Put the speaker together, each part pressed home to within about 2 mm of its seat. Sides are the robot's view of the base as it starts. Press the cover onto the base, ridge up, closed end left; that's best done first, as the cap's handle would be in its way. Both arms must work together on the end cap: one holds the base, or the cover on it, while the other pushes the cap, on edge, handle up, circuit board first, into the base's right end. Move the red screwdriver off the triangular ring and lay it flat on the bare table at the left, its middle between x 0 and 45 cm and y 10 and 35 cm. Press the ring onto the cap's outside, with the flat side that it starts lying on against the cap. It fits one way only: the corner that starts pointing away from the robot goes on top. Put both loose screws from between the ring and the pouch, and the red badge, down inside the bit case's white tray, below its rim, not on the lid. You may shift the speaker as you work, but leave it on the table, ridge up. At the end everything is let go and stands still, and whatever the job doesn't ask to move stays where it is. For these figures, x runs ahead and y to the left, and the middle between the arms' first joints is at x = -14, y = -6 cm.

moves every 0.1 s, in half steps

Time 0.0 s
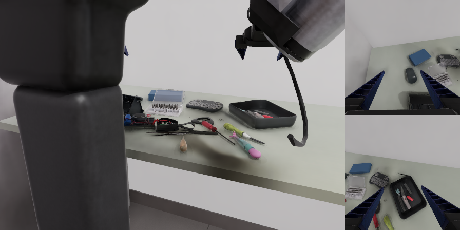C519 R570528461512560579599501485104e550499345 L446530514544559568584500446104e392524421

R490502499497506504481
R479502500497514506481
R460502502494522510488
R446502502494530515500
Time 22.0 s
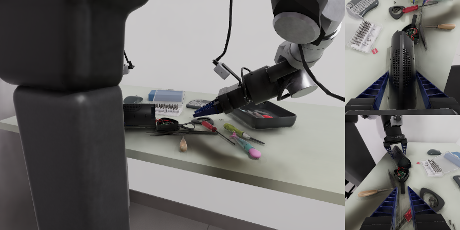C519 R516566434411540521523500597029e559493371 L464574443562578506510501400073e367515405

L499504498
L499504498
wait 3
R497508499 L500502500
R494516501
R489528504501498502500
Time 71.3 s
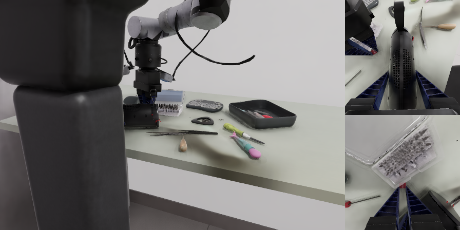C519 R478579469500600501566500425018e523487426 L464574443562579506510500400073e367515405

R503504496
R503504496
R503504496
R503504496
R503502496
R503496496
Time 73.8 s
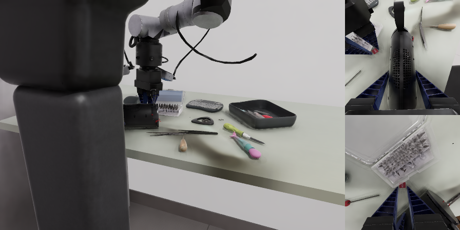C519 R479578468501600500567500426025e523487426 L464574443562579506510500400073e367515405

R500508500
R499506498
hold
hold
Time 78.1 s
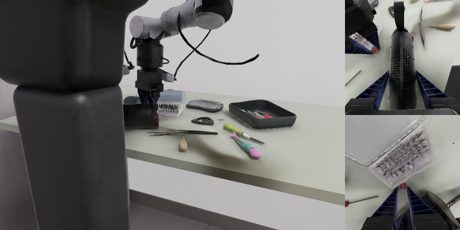C519 R480579468500600500567500426026e525487426 L464574443562579506510500400073e367515405

R502506499
R501506497
R501506497
R501506497
R501506497
R501506497
R501506497
R501506497
R501506497
R501506497
R501506497
R501506497
R501506497
R501506497500500500490
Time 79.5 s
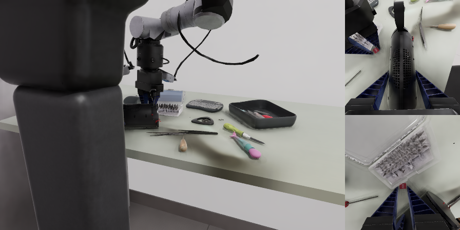C519 R480579468500600500567500426025e524487426 L464574443562579506510500400073e367515405

R501506497500500500490
R501506497500500500493
R501506497
R501506497
R501506497
R501506497
R501506497
R501506497
R501506497
R501506497
R501506497
R501506497
R501506497
R501506497
R501506497
R501506497
R501506497
R501506497
R501504497
R502502499
R500498500
R500494500
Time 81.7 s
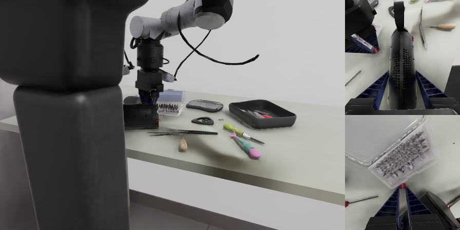C519 R480579468500600500567500426018e525487426 L464574443562579506510500400073e367515405

R500476500
R500458500
R499458503
R499466503
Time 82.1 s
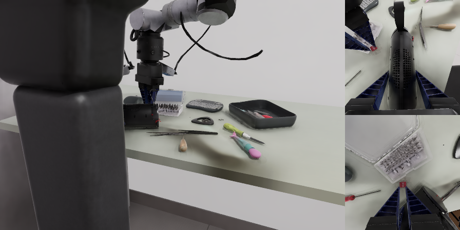C519 R480573468500600500567500426018e527485426 L464574443562579506510500400073e367515405

R498480501
R498492501
hold
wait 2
R502512499503498501509
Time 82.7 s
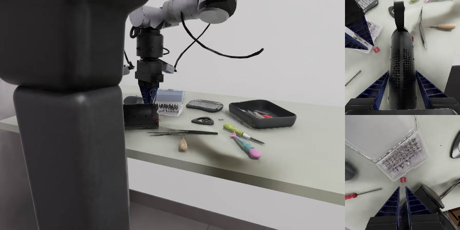C519 R480571468500600500567500426018e527484426 L464574443562579506510500400073e367515405

R505524497503498501509
R506526494500498500506
R503522498
R500520500
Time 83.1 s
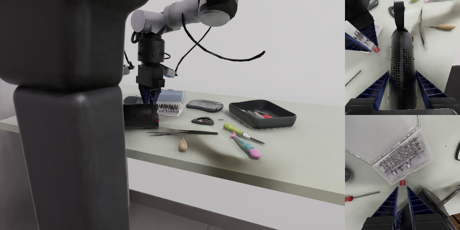C519 R481575467499600502568502427025e527486425 L464574443562579506510500400073e367515405

R499516498
R500514500
R500514500
R501512497
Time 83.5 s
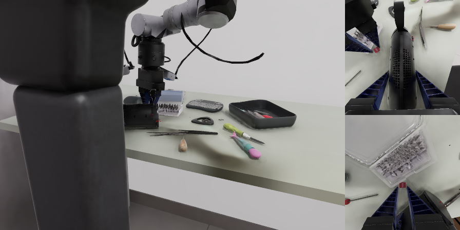C519 R481577468499600502568502427025e527487425 L464574443562579506510500400073e367515405

R499510498
R499510498
R499510498
R500508500
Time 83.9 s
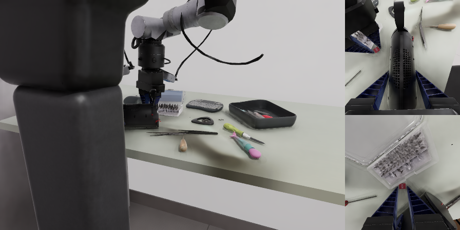C519 R481579467499600501568502427026e526487425 L464574443562579506510500400073e367515405

R500506500
R500504500
R500504500500500500491
R500504500500500500491
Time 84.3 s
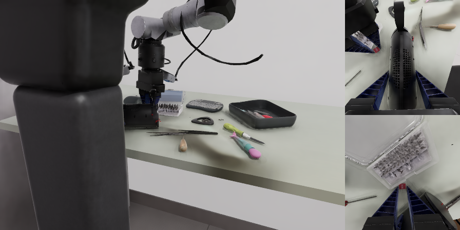C519 R481579467499600501568501427024e526487425 L464574443562579506510500400073e367515405

R500504500500500500494
R499504498
R499504498
R499504498
R499504498
R499504498
R499504498
R499504498
R499504498
R499504498
R499504498
R499504498
R499504498
R499504498
R499504498
R499504498
R499504498
R499504498
R499502498
R500500500
R500498500
R500498500
R500496500
R498494501
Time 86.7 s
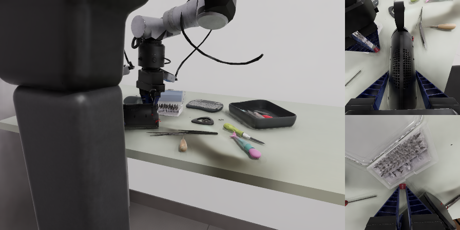C519 R481579467499600501568501427018e526487425 L464574443562579506510500400073e367515405

R498494501
R500494500
R500496500
hold
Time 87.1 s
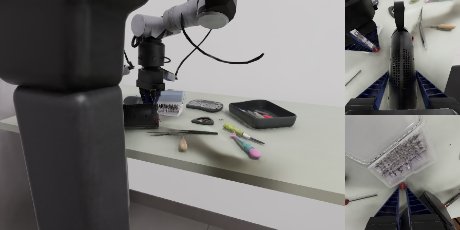C519 R481578467499600501568501427018e527486425 L464574443562579506510500400073e367515405

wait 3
R500482500
R500464500
R513462507502488499500
R523470508502478499500
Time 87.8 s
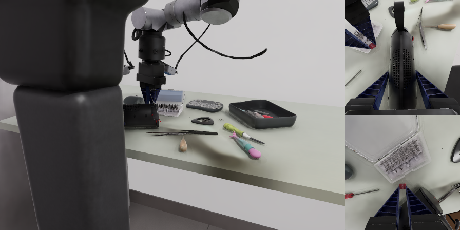C519 R482572467499600501572501431018e529484425 L464574443562579506510500400073e367515405

R534484511500472500500
R537494514500466500500
R543498512499466498500
R543498512499468498500
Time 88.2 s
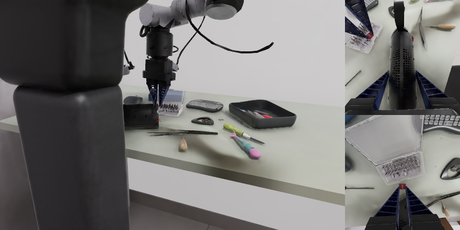C519 R488570469499600501586501448018e531481426 L464574443562579506510500400073e367515405

R543500512501468497500
R543500511501468497500
R534508508499474498500
R527514508499480498500
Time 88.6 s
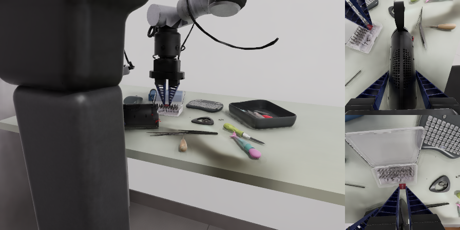C519 R497571472500600501596500471018e533480425 L464574443562579506510500400073e367515405

R515512503499490498500
R504514500
R502518499
R503522498
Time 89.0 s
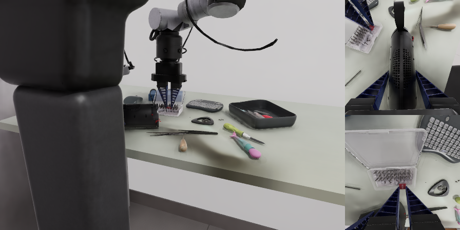C519 R498573472500600501596500473018e532480425 L464574443562579506510500400073e367515405

R503518498
R502514499
R502514499
R502516499
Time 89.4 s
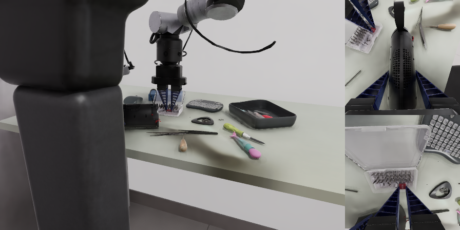C519 R498576472500600501596500473018e531482425 L464574443562579506510500400073e367515405

R501516497
R501510497
R502506499
R502504499
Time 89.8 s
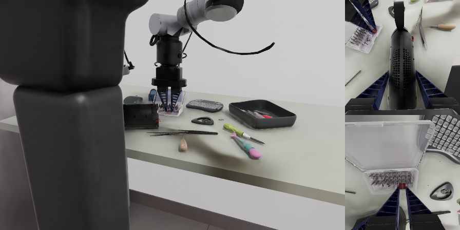C519 R498577472500600501596500473018e531482425 L464574443562579506510500400073e367515405

R502504499
hold
hold
hold
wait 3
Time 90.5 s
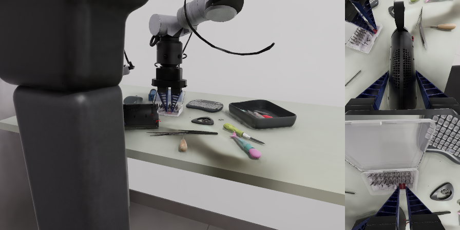C519 R498577472501600501596500473018e531483425 L464574443562579506510500400073e367515405

R500500500500498500507
R500500500500498500507
R500500500500500500505
hold
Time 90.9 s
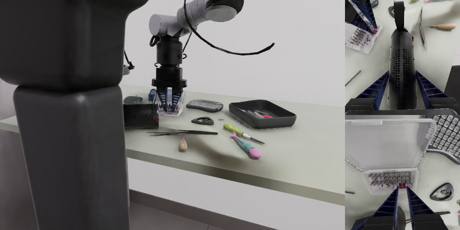C519 R498577472501600500597500474024e531483425 L464574443562579506510500400073e367515405

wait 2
R500482500
R500462500
R509456500501510502494
R519462497501518502494
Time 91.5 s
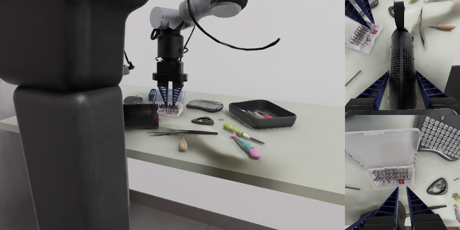C519 R500571472500600500595500469022e534480425 L464574443562579506510500400073e367515405

R532480492500528500500
R534494488500534500500
R540502485500536500500
R541502487501538502500
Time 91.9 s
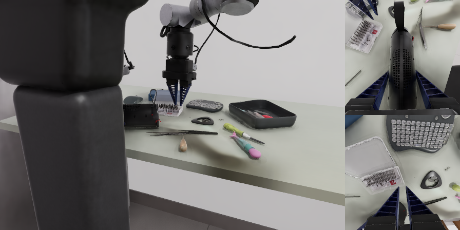C519 R507570469501600500584500446020e541479421 L464574443562579506510500400073e367515405

R541500487501538502500
R540500485500536500500
R539500488500536500500
R541502487500536500500e526510469
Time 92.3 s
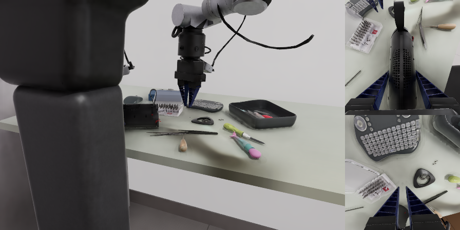C519 R514570467501600500569500428020e546479416 L464574443562579506510500400073e367515405

R541502487500538500500e525512468
R538502486501538502500
R541500487501536502500
R541500487500536500500
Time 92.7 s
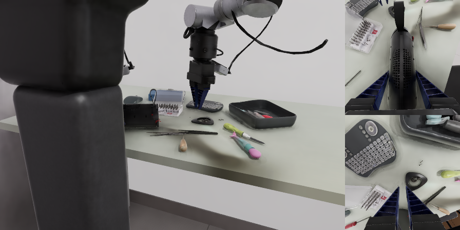C519 R524571464501600500544500410020e552480409 L464574443562579506510500400073e367515405

R538500486500538500500
R538500486500538500500
R541502487500536500500
R537502489501532502500
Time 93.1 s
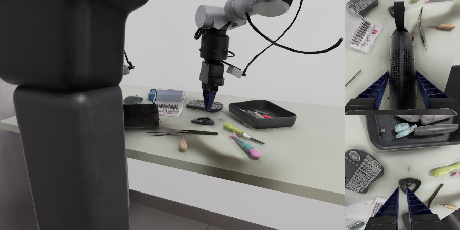C519 R532572461501600500518500402020e556480404 L464574443562579506510500400073e367515405

R525500491501522502500
R518498492500518500500
R516498496500518500500
R518500495500516500500
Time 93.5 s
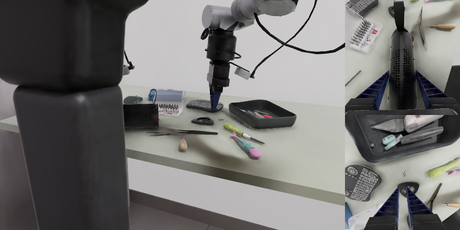C519 R536572460501600500506500400020e557480401 L464574443562579506510500400073e367515405

R516500496500514500500
R513500495500512500500
R513498495501512502500
R513498495501512502500
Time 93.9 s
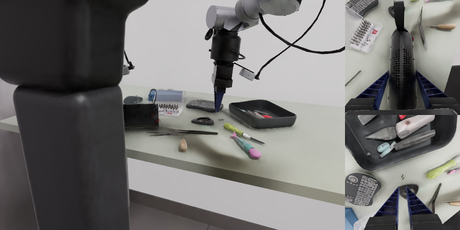C519 R539572458501600500495500400020e559480399 L464574443562579506510500400073e367515405

R511498496500512500500
R506500499500508500500
hold
hold
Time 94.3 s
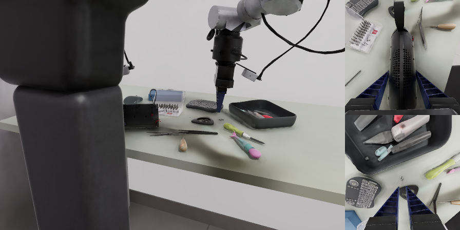C519 R540572458501600500491500400020e559480399 L464574443562579506510500400073e367515405

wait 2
R503510501
R503522501
R502520499
R499516498
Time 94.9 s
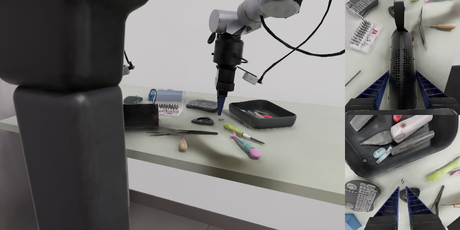C519 R541575458501600500490500400020e558481399 L464574443562579506510500400073e367515405

R499516498
R496516497
R499514498
R498512501
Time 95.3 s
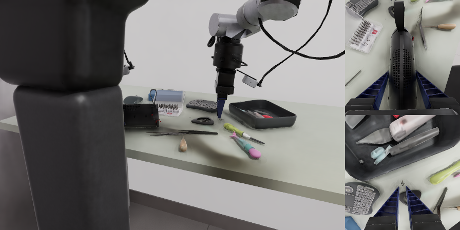C519 R541578458501600500490500400020e558482399 L464574443562579506510500400073e367515405

R499510498
R497508499
R497508499
R497508499
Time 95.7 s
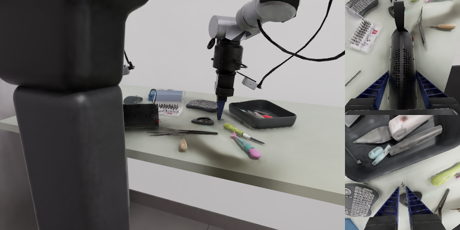C519 R541579458501600500490500400020e557483399 L464574443562579506510500400073e367515405

R499506498
R499504498
hold
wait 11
R499504498500500500481
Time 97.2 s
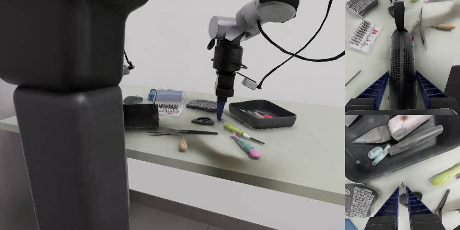C519 R541579459501600500490501400014e557483399 L464574443562579506510500400073e367515405

R499504498500500500481
R498500497498498501492
R499498498
hold
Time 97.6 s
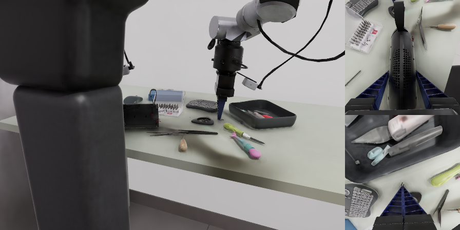C519 R541579458500600500491500400003e557483399 L464574443562579506510500400073e367515405

hold
R498490501
R498482501
R499468503
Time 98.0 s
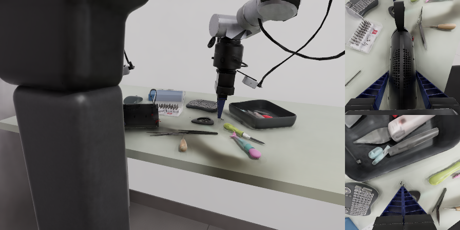C519 R541577458500600499491499400003e558482399 L464574443562579506510500400073e367515405

R499456503
R498462505
R497474504
R498486501
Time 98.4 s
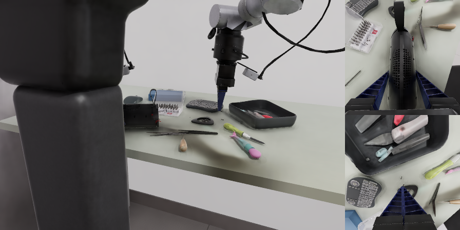C519 R540571458500600500491500400003e559479398 L464574443562579506510500400073e367515405

R501494502
hold
hold
R489498504500492500499
R479496507500484500499
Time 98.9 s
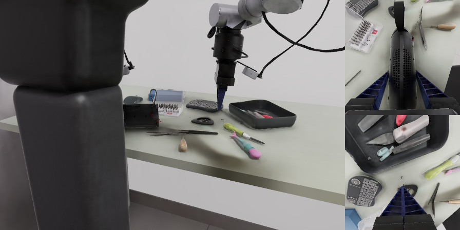C519 R540571458500600500493500400003e559479399 L464574443562579506510500400073e367515405

R462498514500472500499
R452498517502464499499
R448498517502460499499
R448498517500460500499
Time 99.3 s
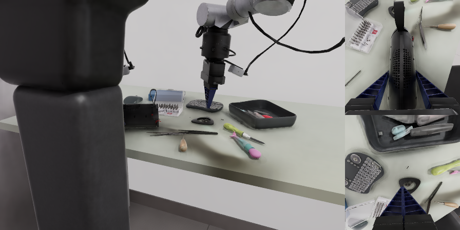C519 R531570461500600500517500401003e556480404 L464574443562579506510500400073e367515405

R448498517500460500499
R451498518500462500499
R451498515499462498499
R451498518499462498499
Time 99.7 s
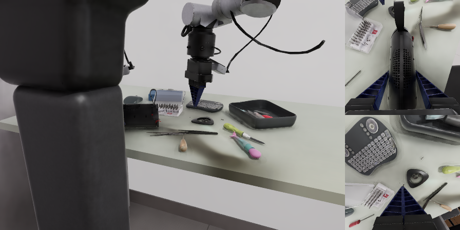C519 R521570464500600500544500410003e551480410 L464574443562579506510500400073e367515405

R451498518502460499499
R452498517502460499499
R450500516500460500499
R451498518499462498499e459510529
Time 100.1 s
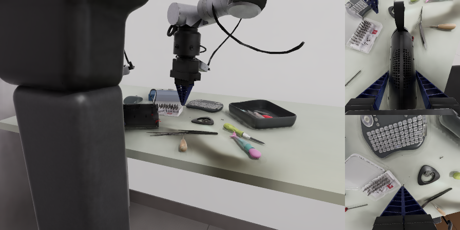C519 R509570468500600500571500429003e543481417 L464574443562579506510500400073e367515405

R472498511499480498499e475510516
R475504509500484500499
R477510508500480500499
R477508508500484500499
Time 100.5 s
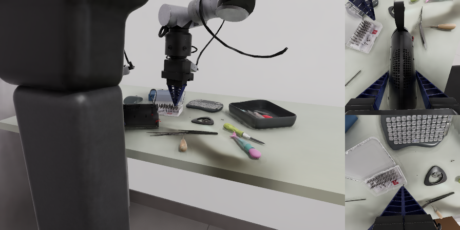C519 R504570470500600500579500439003e539483420 L464574443562579506510500400073e367515405

R492512507502492499499
R497518504
R497520499
R496518497498498501499
